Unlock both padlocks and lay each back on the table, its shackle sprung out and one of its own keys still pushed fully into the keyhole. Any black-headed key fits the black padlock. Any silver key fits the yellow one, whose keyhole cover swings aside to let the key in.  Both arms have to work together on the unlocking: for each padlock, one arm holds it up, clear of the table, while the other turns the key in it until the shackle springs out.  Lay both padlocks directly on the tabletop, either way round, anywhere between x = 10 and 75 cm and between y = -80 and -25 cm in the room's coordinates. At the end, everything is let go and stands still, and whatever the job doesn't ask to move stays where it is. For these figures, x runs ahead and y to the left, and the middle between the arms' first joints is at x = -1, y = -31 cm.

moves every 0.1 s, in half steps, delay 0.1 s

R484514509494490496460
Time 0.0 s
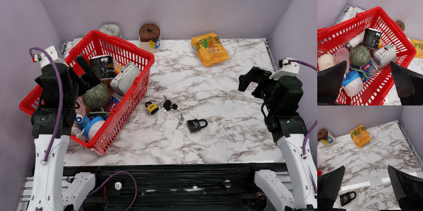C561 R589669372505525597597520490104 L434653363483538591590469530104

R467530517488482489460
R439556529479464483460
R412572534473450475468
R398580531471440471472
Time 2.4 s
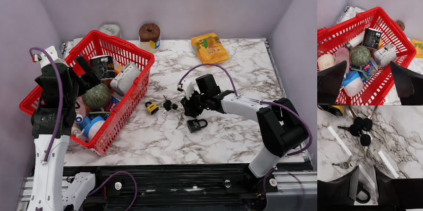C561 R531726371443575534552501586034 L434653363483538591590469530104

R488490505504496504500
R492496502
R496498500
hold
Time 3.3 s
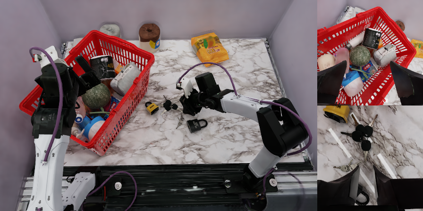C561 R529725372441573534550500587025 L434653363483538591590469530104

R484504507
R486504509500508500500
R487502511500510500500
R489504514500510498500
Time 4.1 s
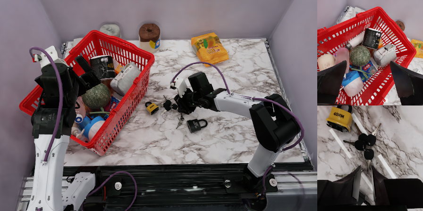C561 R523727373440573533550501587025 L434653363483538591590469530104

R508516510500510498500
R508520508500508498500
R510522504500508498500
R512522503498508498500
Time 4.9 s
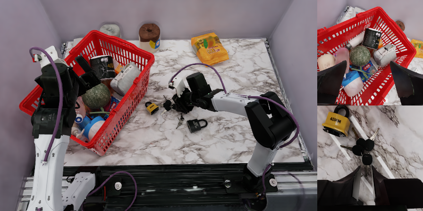C561 R521729376439571535550500587025 L434653363483538591590469530104

R518542491494508496500
R518540491494508496500
R518534491496508496500
R518526491496508496500
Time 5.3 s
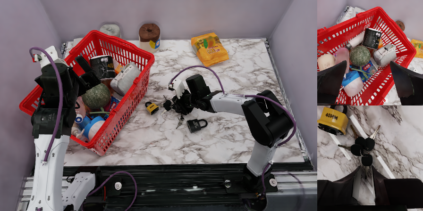C561 R521732376439571535550500587025 L434653363483538591590469530104

R521526489494508494500
R521526489492508494500
R521526489492508494500
R521526487492508494500
R521526487492508494500
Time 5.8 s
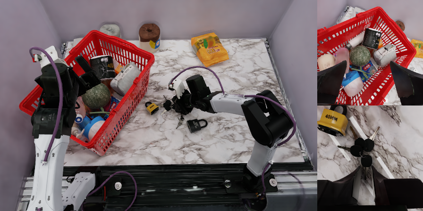C561 R521732376439570537551499586024 L434653363483538591590469530104

R521526487492506494500
R500500500500500500500
R500500500
hold
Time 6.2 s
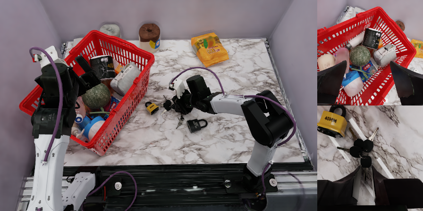C561 R521732377438569538552499586024 L434653363483538591590469530104

hold
R502502500500500498476
R502504500500500498476
R502504498500500498484
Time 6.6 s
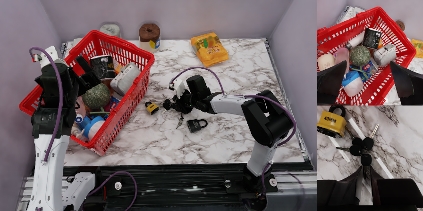C561 R521732377439569538552498585010 L434653363483538591590469530104

R502504498498500500491
R500504498498500500491
R502504498498500500491
R500504496
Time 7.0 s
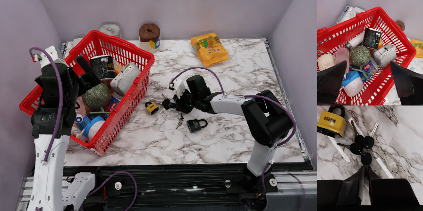C561 R521732377439569538552498585010 L434653363483538591590469530104

R500504498
R500504496
R500504498
R500504496
R500504496
R500504496
R510498500
R520492503498500498491
R542492508496498496491
R561490513494498494491
R575490515494500492491
R577490516496502490491
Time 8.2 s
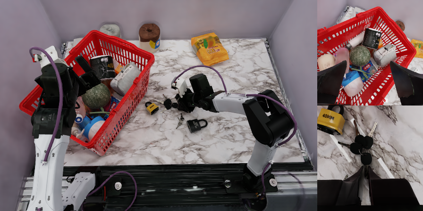C561 R525731378437569535551502586010 L434653363483538591590469530104

R568490511496500490491
R558490507498500490491
R552490502498500490491
R548490502500500490491
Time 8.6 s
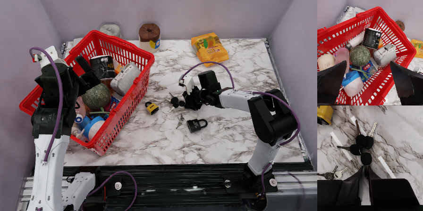C561 R532732380438570534550503586010 L434653363483538591590469530104

R546490502500502490491
R538490500500502490491
R536490498500502492491
R536490494500502492491
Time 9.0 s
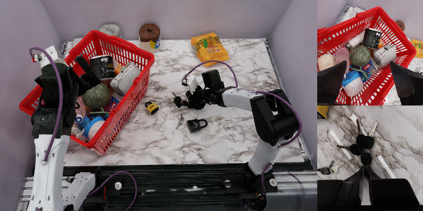C561 R535732380438571533550503587010 L434653363483538591590469530104

R534490494500504492491
R530494493500504492491
R524496493500502492491
R522496495500502492491
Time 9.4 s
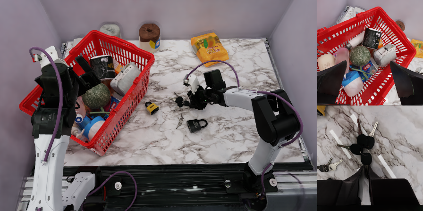C561 R536732380438571533550503587010 L434653363483538591590469530104

R522496495500502492491
R522496495500504494491
R522496495500504494491
R522496495500504494491
R522496495500504494491
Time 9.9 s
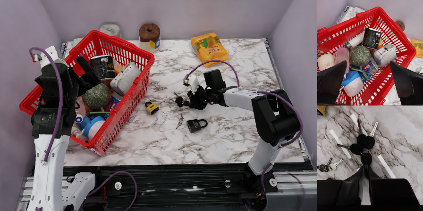C561 R537732380438571533550503587010 L434653363483538591590469530104

R520496495500504494491
R514496497
R506496498
R500494502
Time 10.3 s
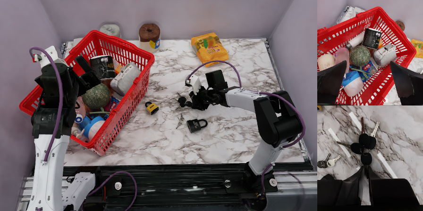C561 R539732379441573534551502586010 L434653363483538591590469530104

R498496502
R496496502
R496496504
R496496504
R496496504
R496496504
R496496504
R496496502
R496496504
R496496504
R498496504
R498496504
R498496504
R498496504
R498496504
R498496504502498500525
R498496504502498500525
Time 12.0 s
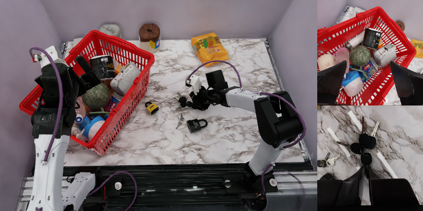C561 R540732379442574534552501586011 L434653363483538591590469530104

R498496504502498500523
R496496502
R496470504
R496446504
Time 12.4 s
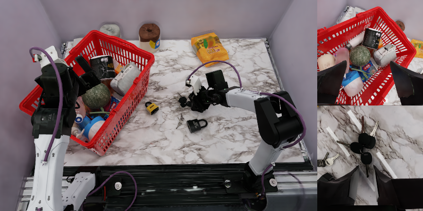C561 R540732379442574534552501586033 L434653363483538591590469530104

R491422476500512498500
R486400451504524494500
R488410421508540494540
R491438393506552494540
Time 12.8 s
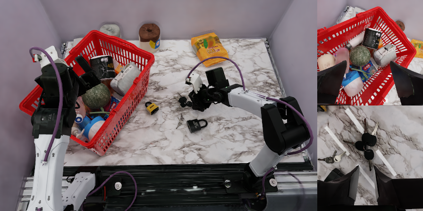C561 R539722376446575538555498583039 L434653363483538591590469530104

R515484385504566498540
R533504393504576502532
R544508414511580513528
R545498434521584521515
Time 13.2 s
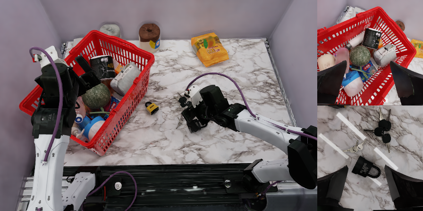C561 R539717355458575551571493570096 L434653363483538591590469530104

R542498462527580529500
R535500484528574535500
R521502517525558531500
R506502536519540525500
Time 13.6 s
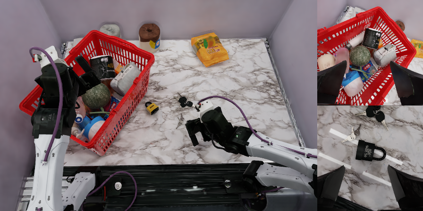C561 R546720344472566570590493542104 L434653363483538591590469530104

R494494540513526519500
R489492532509516514500
R493494522508512510500
R497494518506510508500
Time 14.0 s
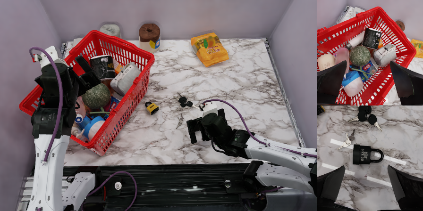C561 R545720347474562574593496536104 L434653363483538591590469530104

R497496516506508508500
R499496514504508506500
R500498510504506506500
R500500506
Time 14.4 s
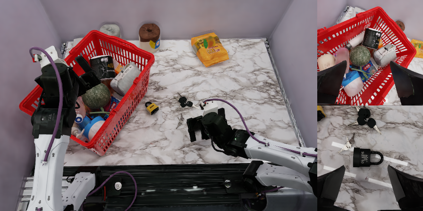C561 R544720349474560576594498534104 L434653363483538591590469530104

hold
hold
hold
hold
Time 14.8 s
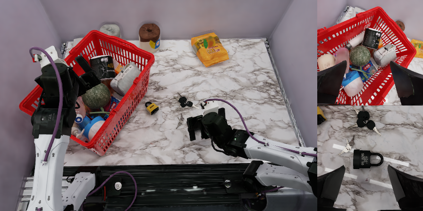C561 R544719350474559577595499532104 L434653363483538591590469530104

hold
R500514510498502498500
R497524524
R494534534
R490530536502502500500
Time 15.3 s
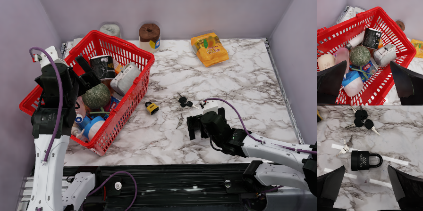C561 R545722351478560577595498530104 L434653363483538591590469530104

R483518531
R479504523506494506500
R483504515504494504500
R486506507504492504500
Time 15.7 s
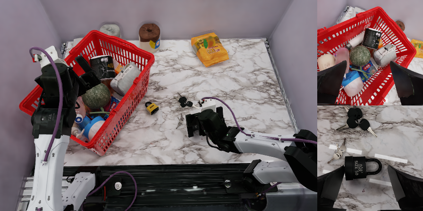C561 R545727356480560577596498526104 L434653363483538591590469530104

R486514501502492502500
R488518497500492502500
R488512499500492502500
R488508501502492502500
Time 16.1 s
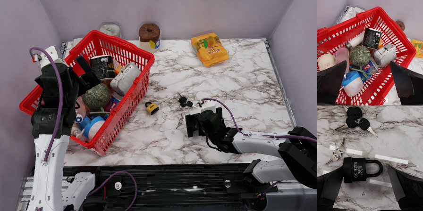C561 R545730356480560577596498527104 L434653363483538591590469530104

R488510501502492502500
R490508500502492500500
R490504500500494500500
R490498500500494500500
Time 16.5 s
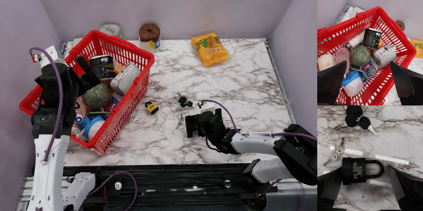C561 R544731356479559578596498527104 L434653363483538591590469530104

R490498498500494500500
R490498498500494500500
R490498498500494500500
R490498498500494500500
R492498500
R494498500
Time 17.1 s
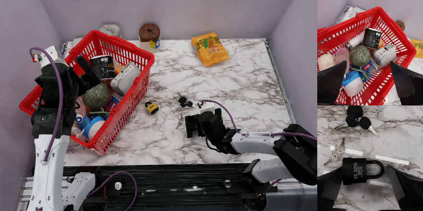C561 R544731356479559578596498528104 L434653363483538591590469530104

R496498500
R496498500
hold
hold
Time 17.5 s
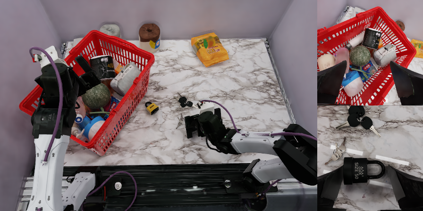C561 R544731356478559577596498529104 L434653363483538591590469530104

R500498502500500500460
R500498502500500500460
R500498502500500500460
R500498502500500500460
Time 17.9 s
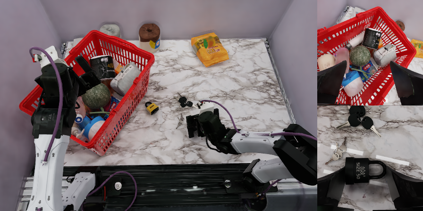C561 R544731356477559577596499529089 L434653363483538591590469530104

R500498502500500500460
R500498502500500500460
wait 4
R498486502
R498472502
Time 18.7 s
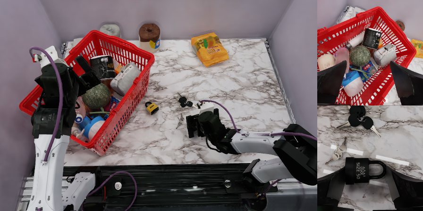C561 R544731356477559577595498530089 L434653363483538591590469530104

R504470506494488496490
R507468512492478494490
R509472520492468496490
R507478522492462498490
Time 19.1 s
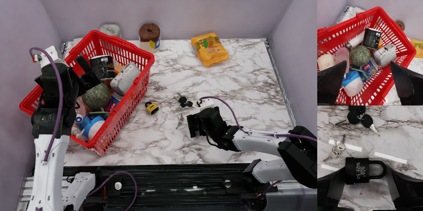C561 R546730357476565572593496536089 L434653363483538591590469530104

R501484518492456500490
R497484516494452502490
R493480518500450506490
R493480520502448508490
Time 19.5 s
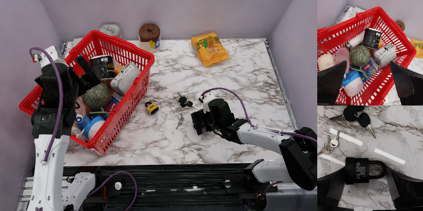C561 R550730359466570562586497551089 L434653363483538591590469530104

R495480518504448510490
R495480518505446512490
R493476516511448517490
R493472516515448521490
